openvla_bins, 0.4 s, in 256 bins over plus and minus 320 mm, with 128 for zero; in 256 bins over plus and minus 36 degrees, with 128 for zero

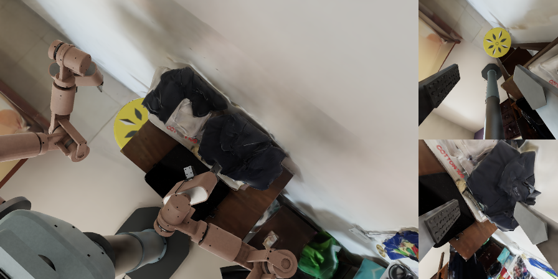R -13 104 1332, 32 -37 87, 83 -34 -44, 82. L -437 -186 1457, -2 21 98, 100 -2 3, 82. Camera 1608, 0 -22 -98

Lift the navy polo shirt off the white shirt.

128 136 137 122 157 81 255 128 128 128 128 128 128 254
